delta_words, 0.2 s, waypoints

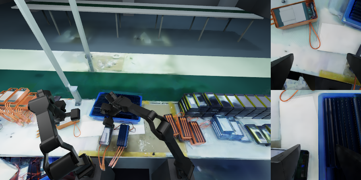R -180 722 407, -59 80 4, 10 2 100, 55. L -375 617 314, -4 98 21, 97 -1 24, 85. Camera 815, 3 73 68, 100 -3 0

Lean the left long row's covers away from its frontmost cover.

R down 16 away 1 tipaway 0 close 1 L right 0 tipaway 0 open 1
